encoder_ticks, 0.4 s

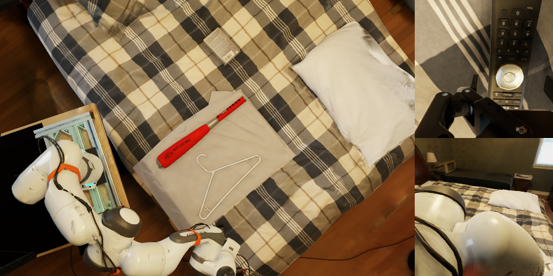R joints -65 65 17 -77 -20 137 -122, 445 -548 28, 0 4 -100, -99 17 0, 81. Camera 519 -148 1475, 3 7 -100, 94 -33 0
1312,2789,2244,1176,1816,3610,656,81

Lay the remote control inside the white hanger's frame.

1327,2798,2227,1185,1807,3631,685,80
